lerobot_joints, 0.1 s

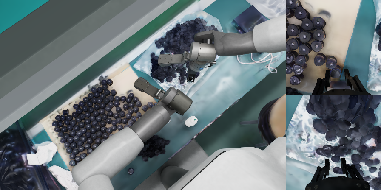R joints 74 59 -119 -97 76 50 -2, 318 -307 11, 0 0 -100, 70 -72 0, 26. L joints -54 -6 99 -74 -136 -14 80, 302 -118 20, 21 5 -98, 24 -97 0, 32. Camera 193 45 1054, 17 -14 -98, -64 -77 0
{"right_j1.pos": 74.4, "right_j2.pos": 58.9, "right_j3.pos": -119.3, "right_j4.pos": -96.7, "right_j5.pos": 75.5, "right_j6.pos": 50.0, "right_j7.pos": -1.6, "right_grip.pos": 36, "left_j1.pos": -53.8, "left_j2.pos": -6.5, "left_j3.pos": 98.6, "left_j4.pos": -74.1, "left_j5.pos": -136.0, "left_j6.pos": -14.5, "left_j7.pos": 79.5, "left_grip.pos": 44}

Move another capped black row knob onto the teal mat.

{"right_j1.pos": 74.5, "right_j2.pos": 58.6, "right_j3.pos": -119.5, "right_j4.pos": -96.5, "right_j5.pos": 75.7, "right_j6.pos": 49.9, "right_j7.pos": -1.8, "right_grip.pos": 35, "left_j1.pos": -53.5, "left_j2.pos": -6.4, "left_j3.pos": 98.4, "left_j4.pos": -73.7, "left_j5.pos": -135.9, "left_j6.pos": -14.2, "left_j7.pos": 79.6, "left_grip.pos": 44}
